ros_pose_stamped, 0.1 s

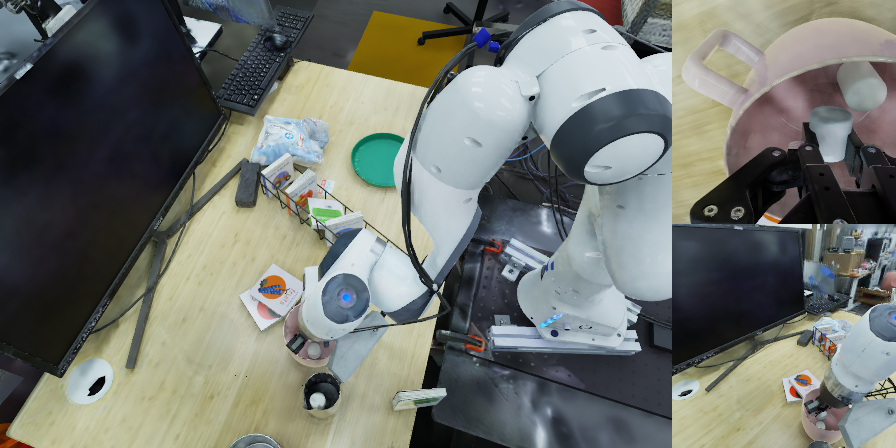R 470 226 49, 25 -10 -96, 37 93 0, 24. Camera 319 494 972, 17 -49 -85, -95 -32 0
pose: {position: {x: 0.4703, y: 0.2256, z: 0.0491}, orientation: {x: 0.187, y: 0.973, z: -0.026, w: 0.136}}
gripper: {position: 0.0239}

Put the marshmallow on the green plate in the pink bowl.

pose: {position: {x: 0.4690, y: 0.2255, z: 0.0509}, orientation: {x: 0.187, y: 0.973, z: -0.026, w: 0.136}}
gripper: {position: 0.0357}
